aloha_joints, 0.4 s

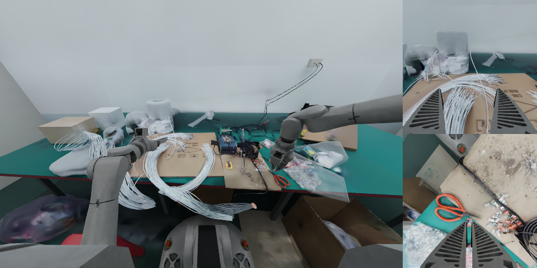R joints 56 -65 -151 -105 -10 3 58, 362 -415 54, 17 -18 -97, 74 67 0, 9. L joints 72 6 -13 -135 -4 64 -10, 499 318 181, 94 1 -35, 1 -100 0, 118. Base. Camera -119 23 573, 86 1 -50, 0 -100 -1
[1.264, 0.107, -0.226, -2.361, -0.069, 1.115, -0.179, 0.99, 0.979, -1.134, -2.640, -1.827, -0.175, 0.058, 1.007, 0.08, 0.000, 0.000, 0.000]

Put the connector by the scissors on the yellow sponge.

[1.264, 0.107, -0.226, -2.361, -0.069, 1.115, -0.179, 0.99, 1.013, -1.100, -2.632, -1.952, -0.204, 0.067, 1.016, 0.02, 0.000, 0.000, 0.001]
